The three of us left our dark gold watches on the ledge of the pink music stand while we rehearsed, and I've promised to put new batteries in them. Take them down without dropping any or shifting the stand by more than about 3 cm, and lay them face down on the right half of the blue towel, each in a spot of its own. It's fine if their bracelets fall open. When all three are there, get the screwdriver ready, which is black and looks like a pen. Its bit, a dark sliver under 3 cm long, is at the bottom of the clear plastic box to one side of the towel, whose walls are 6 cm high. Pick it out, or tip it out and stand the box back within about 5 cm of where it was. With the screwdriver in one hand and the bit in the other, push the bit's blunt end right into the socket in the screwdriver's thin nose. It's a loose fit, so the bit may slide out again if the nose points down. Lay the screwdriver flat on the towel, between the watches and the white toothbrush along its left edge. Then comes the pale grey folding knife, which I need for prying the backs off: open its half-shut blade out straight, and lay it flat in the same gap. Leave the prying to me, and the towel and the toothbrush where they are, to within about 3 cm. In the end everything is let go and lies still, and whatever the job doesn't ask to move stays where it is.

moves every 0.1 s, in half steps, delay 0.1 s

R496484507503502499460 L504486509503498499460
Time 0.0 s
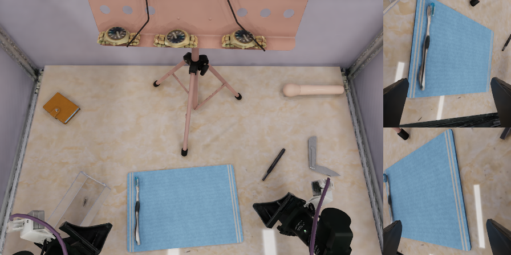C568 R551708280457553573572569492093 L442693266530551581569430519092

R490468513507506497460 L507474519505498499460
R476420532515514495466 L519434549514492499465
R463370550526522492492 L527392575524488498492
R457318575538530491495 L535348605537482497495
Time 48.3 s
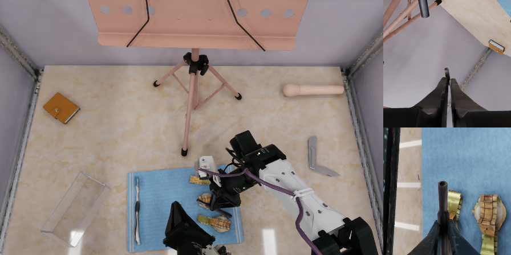C568 R512710280423555468493543590011 L494694279495553584431559459003

R477470512513496517490 L527492533518502501498
R486488508507498511490 L512478519515498498498
R493498508 L504472512512496496498
R499502506 L497470510512496496498
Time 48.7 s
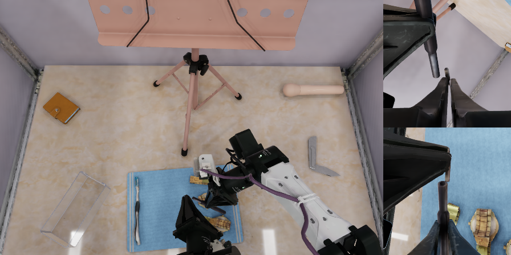C568 R509705281419550470489537592011 L499697283497549587426558465003

R501504503 L495470509509494496498
R502504501 L495472509509494496498
R503504499 L493472508509494496498
R503504499 L494474506509496496498
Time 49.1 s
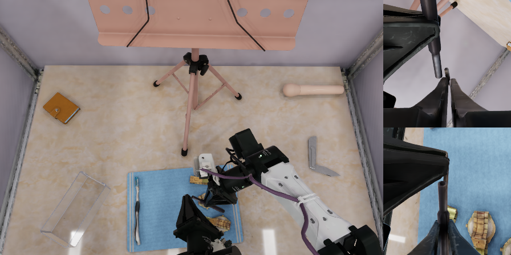C568 R508705281418549471488535593011 L499696284497548588426558466003

R503504499 L497476505507496497498
R503504499 L498480503505498496498
R503504499 L498484503
R504504500 L501484503
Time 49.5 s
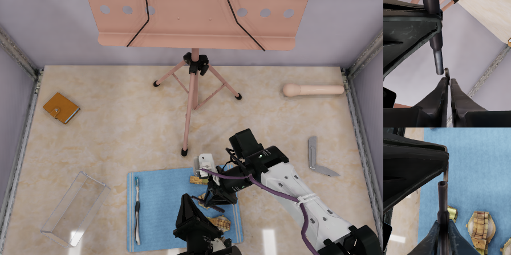C568 R508705281418549471488535593011 L499695284496546589427559466003

R503504499 L501486503
R503504499 L501486503
R503504499 L501486503
R503504499 L501486503
R503504499 L501488503
R503504499 L502492501
R503504499 L501506498
R503504499 L499516497
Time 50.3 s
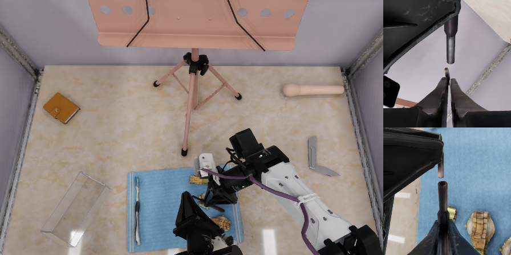C568 R509705282418549471488535593011 L499691285497544590429562467003

R503504499 L499518497495502504498
L499518497
L499518497
L499518497
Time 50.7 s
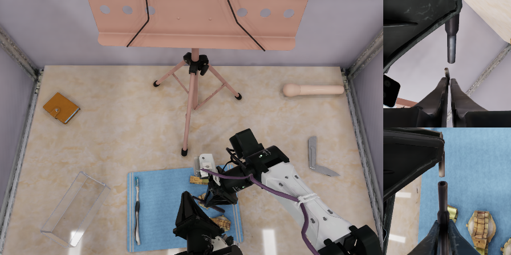C568 R509705281418549471488536593011 L499691285497544590429563467003

L499518497
L499516497
L499520497497504510498
L500522496495504516498
L501522494497506521498
L503520495497506521498
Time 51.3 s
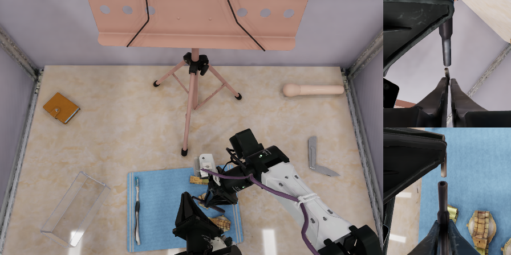C568 R509705281418549471488536593011 L499693285497545589427560467003

L503514495497506517498
L499508497497504512498
L499506497499502509498
L499506497499502506498
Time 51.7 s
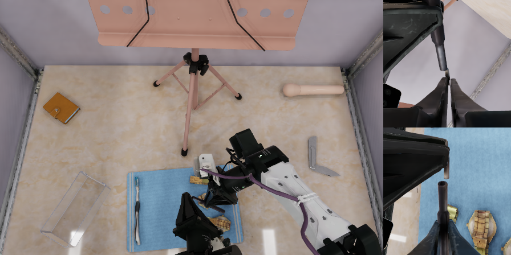C568 R509705281418549470488536593011 L499694285496545589423556468003

L500506496499502506498
L499506497
L499506497
L501504498
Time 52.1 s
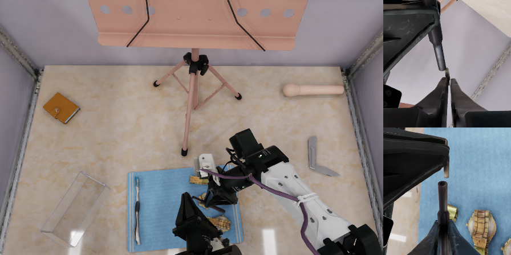C568 R509706281418550470488536593011 L499695284495545589422554468003

hold
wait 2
L505498496
L510494495
L509494496
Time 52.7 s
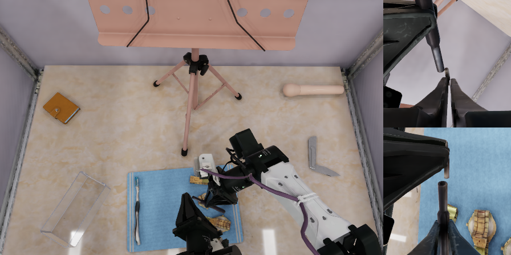C568 R509706281418550470488536593011 L499695284495546589421553468003

L507492500
L508488502501498494498
L508484502502498492498
L508484502502498492498
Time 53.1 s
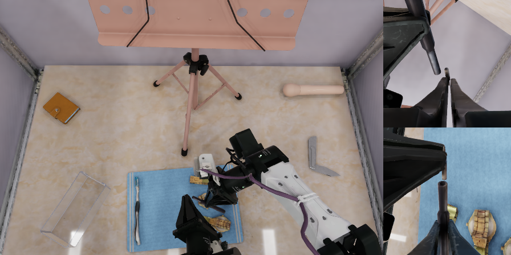C568 R509706281418550471488536593011 L499696283494546588419550468003

L508484502502498492498
L508486502502498492498
L505490503501498494498
L503492502503498495498
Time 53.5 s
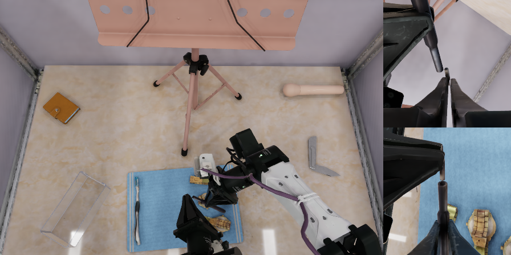C568 R509706281418550471489536593011 L499695283494546588420551468003

L503492502
L503494502
L503494502
L503496502
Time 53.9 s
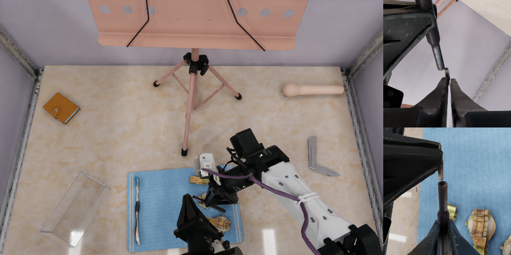C568 R509706282418550471489536593011 L500695284495546589421552468003

hold
hold
L496502500
L496502500
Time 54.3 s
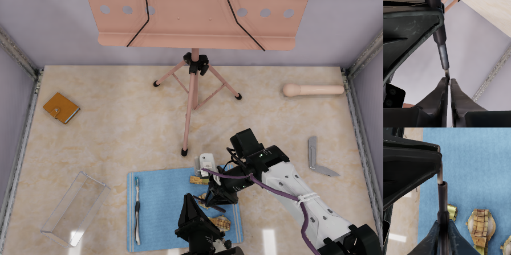C568 R509706282418550471489536593011 L500694284495546589422554468003

L496502500
L496504500
L498504499
L498504499
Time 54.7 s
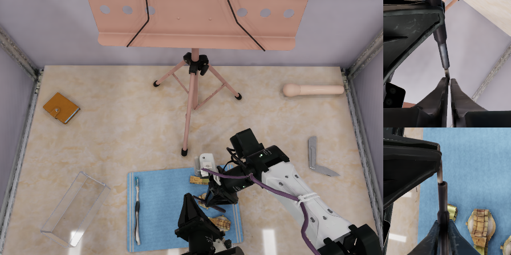C568 R509706282418550471489536593011 L500694284495545589422554468003

L498504499
L498504499
L498502499
L498502499
L497504501
L499504502
L497504501
L497504501
L497504501
L499502502
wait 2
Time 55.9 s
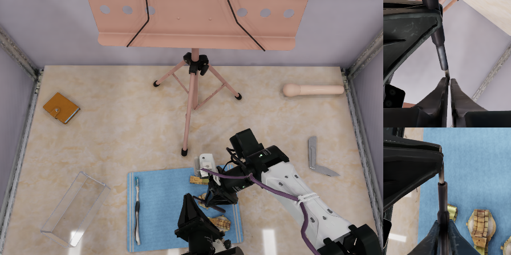C568 R509706281418550471489536593011 L500694284495545589421553468003

hold
hold
L502500504
L502500504
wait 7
L504500500
L506500501
L506500501
L504500500
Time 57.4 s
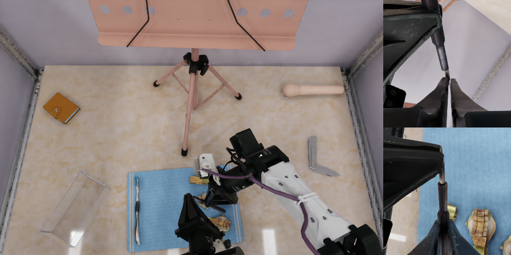C568 R509706281419550471489536593011 L500695284494545589421553469002

hold
L500496500
L500494500
L500494500
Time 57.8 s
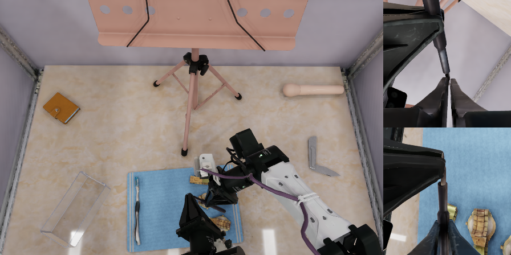C568 R509706281418550471489536593011 L501695284495545589421553469002

L500494500
L497496501
L497496501
L497496501
L497496501
L498496499
L497496501
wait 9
L500500500
L503502499
L505506499
L508508498
L509510496
L511512497
L511510497
L510510499
L510510499
L510512499
L510510499
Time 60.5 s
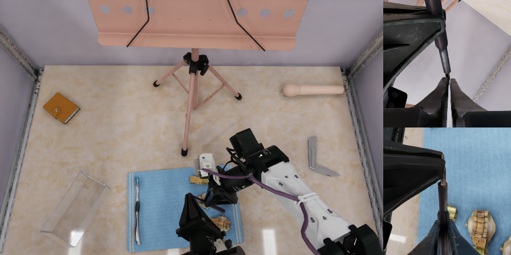C568 R509705282418549471488536593011 L501695284495545589421553469002

L508512498
L507510500
L505508499
L503504499
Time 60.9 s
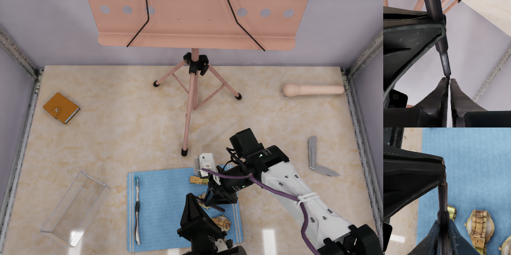C568 R509705282418550471488535593011 L502695284495546589421552468002

hold
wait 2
L500500500500500500514
L497498501500500500508
L495498504500500500506
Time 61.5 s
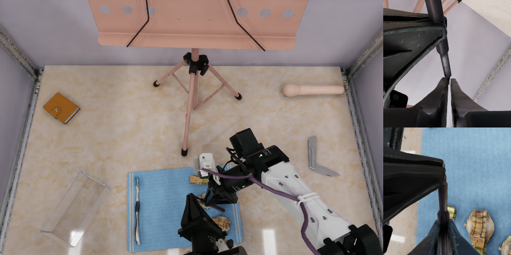C568 R509705282418550471489535593011 L502696284495545589421553468008

L489496507
L485496510
L484496511
L482496510
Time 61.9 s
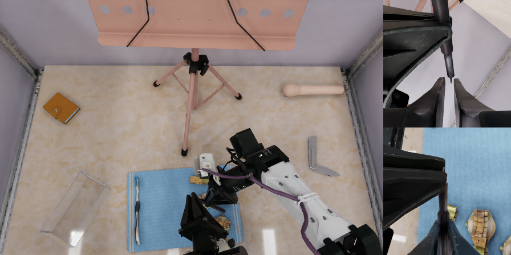C568 R509705282418550471489536593011 L502695284495545589422555469010

L483496509
L484498507
L484496507
L484496507
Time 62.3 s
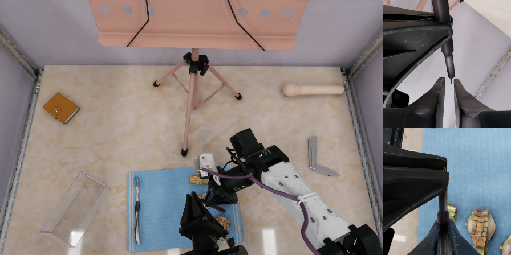C568 R509706282418550471489536593011 L502695285495544589422554469010

L484496507
L485496505
L491496499
L497496493
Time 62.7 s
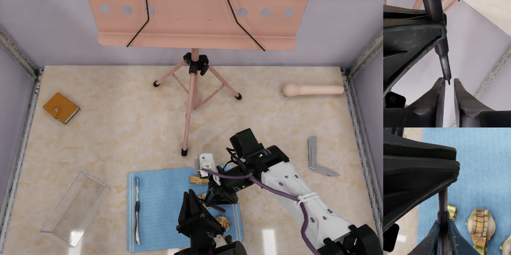C568 R509706282418550471489536593011 L501695286494545589422553468010

L501498494
L500502496
L498504496
L497504498
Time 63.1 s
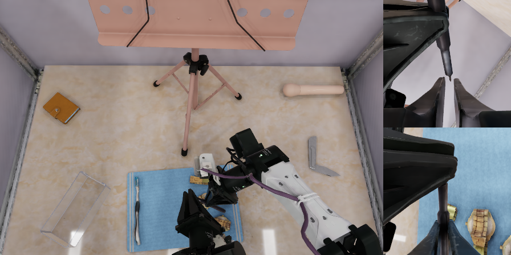C568 R509706282418550471489536593011 L500695286495545589422554468010

L497504498
hold
hold
hold
hold
